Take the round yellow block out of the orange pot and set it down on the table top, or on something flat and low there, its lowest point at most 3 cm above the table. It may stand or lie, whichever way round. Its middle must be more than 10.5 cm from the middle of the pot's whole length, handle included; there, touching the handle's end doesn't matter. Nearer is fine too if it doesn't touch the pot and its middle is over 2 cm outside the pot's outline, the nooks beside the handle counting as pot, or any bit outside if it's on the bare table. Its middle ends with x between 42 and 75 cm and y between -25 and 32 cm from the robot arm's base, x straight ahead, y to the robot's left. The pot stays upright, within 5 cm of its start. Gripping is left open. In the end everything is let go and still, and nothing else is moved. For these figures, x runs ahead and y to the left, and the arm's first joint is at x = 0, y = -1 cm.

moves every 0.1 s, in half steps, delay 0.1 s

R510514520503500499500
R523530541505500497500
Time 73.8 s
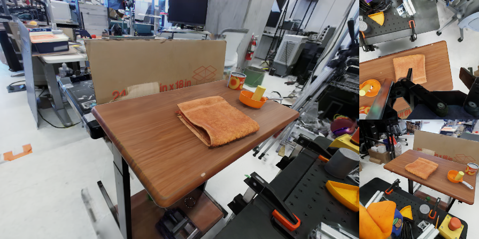C532 R543484330484596476413475457089e631397257

R535544563506500495500
R544554579508498494500
R544556581508498496500
R544556581508498494500
R544554579508498494500
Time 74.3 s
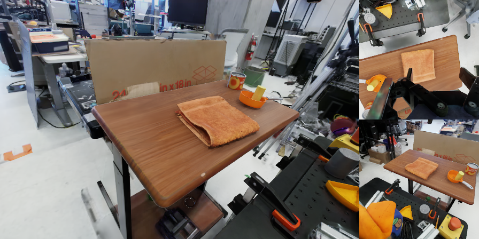C532 R550492341486597480413479457089e628397261

R542552578510496495500
R542552580510496495500
R544552581510496495500
R544552581511498493500
R543552583511498493500
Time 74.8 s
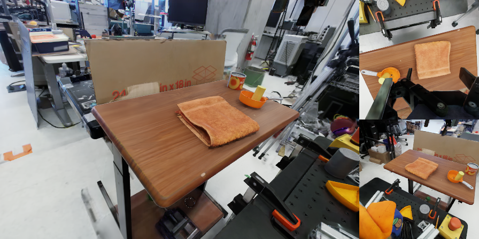C532 R557502354490598485412484455089e624398268

R542552585511496493500
R541550584511496493500
R540552586509496492500
R540552586509496492500
R540554586509496492500
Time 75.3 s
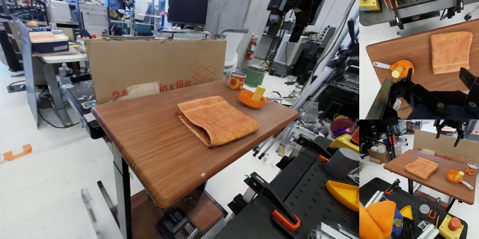C532 R564512367494599491412490454089e620399276

R540556586509496492500
R540558586508498494500
R539558584508498494500
R539562582508496494500
R538564579508496494500
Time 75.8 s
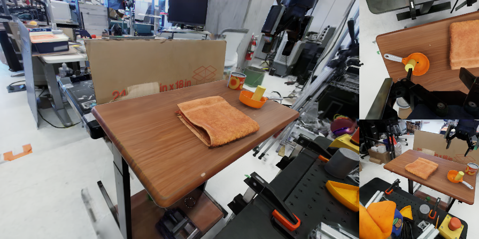C532 R571523380497600496411495454089e616402286

R535564576508496494500
R527546559506496495500
R522542551506496495500
R518538543503496497500
R517534539
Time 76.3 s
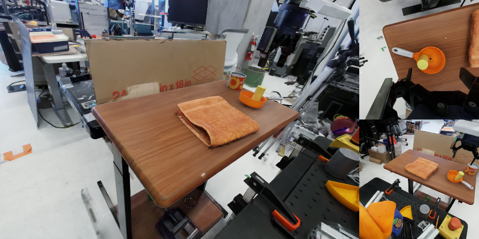C532 R576533389499600498412498453089e612406294

R516532535
R515528532
R512520527
R509518524
R507516519
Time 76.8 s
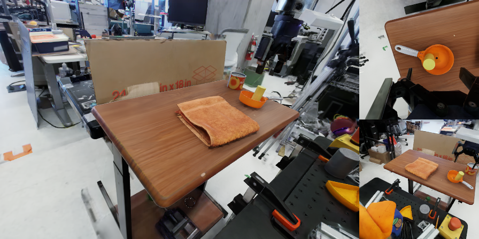C532 R577538392500600499412499453089e610409298

R507516519
R505518516
R505518516
R506514514
R504508514
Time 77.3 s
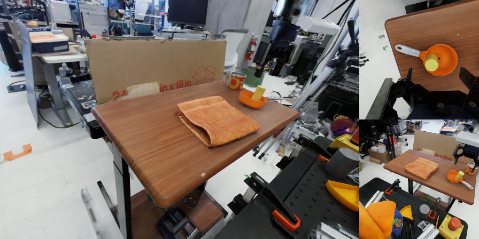C532 R578542393501600499412500452089e610410300

R504502514
R502500513
R503498511
R503500511
R503500509
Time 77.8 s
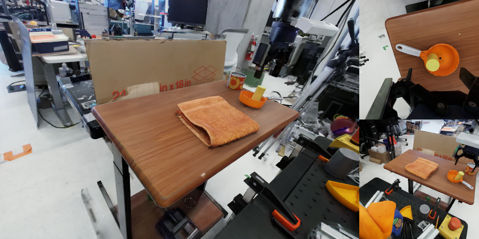C532 R578542394501600499412500452089e609410301

R500500506
R499502502
hold
hold
hold
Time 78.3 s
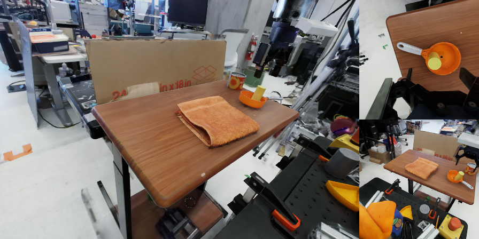C532 R578542395500600499412499452089e609411302

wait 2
R499520497
R497540497
R497558495503500499492
R495568494501500498492
R496556492501500498490
R494538492
R492516491500500500460
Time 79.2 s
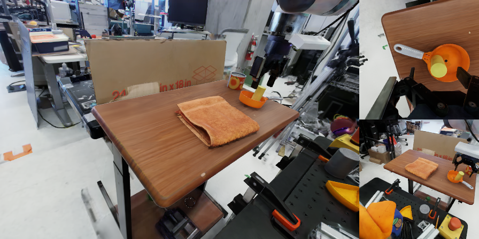C532 R579552395501600500412501452077e607414306

R492502493499500502460
R492496493499500502460
R494496494499500502460
R494496494500500500460
R494496494500500500460
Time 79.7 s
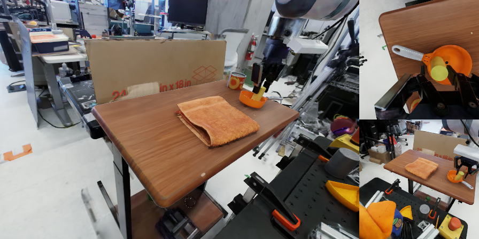C532 R578553395501600500412500452037e606415307

R495496494500500500463
R499496496500500500468
R501496496500502500469
R501498496500502500469
R501498496
R501498496
R501498496
R501498496
R492476491
R485454489
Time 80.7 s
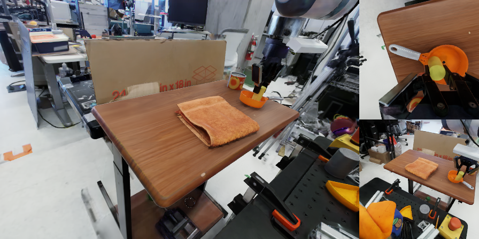C532 R578553394500600500412500452031e607414305

R483426488
R490406486
R498424487
R507452490
R513482492
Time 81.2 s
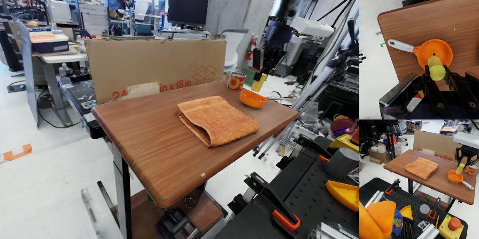C532 R574539394498600501412498453031e609410300

R515500492497498495490
R514506494498498493490
R513504498498498493490
R510502501
R506500502
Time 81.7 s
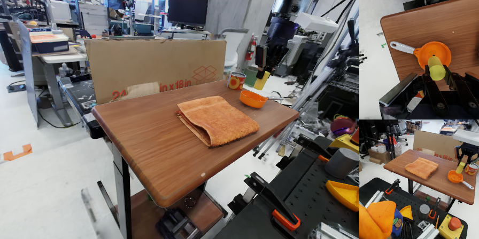C532 R575539392499600500412500452031e610409299

R503500505
R501498504
R498498506
R496498505
R496500505
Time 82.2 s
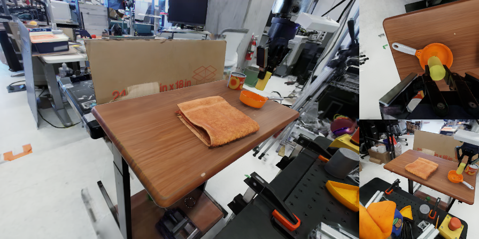C532 R576539392500600500412500452031e609409299

R499502504
R499504502
R499504502
R499504502
R499504502
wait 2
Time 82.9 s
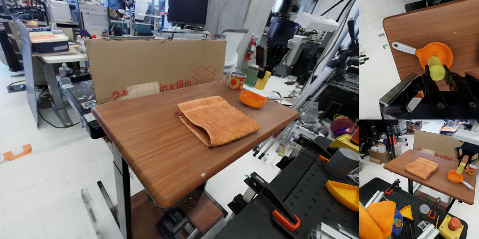C532 R575539393501600500412500452030e609409299

hold
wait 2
R474498509
R448496517
R421496523
R405496529
